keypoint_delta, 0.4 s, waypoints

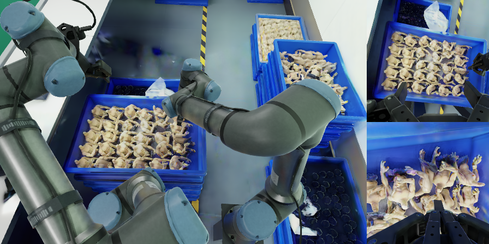R -17 926 521, -17 93 -34, -14 -36 -92, 0. L -290 569 475, 9 95 29, 98 -13 13, 87. Camera 1600, 0 87 50, 100 0 0

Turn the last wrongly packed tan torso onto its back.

R479562484550519559537500475 L500500500496500500504499501
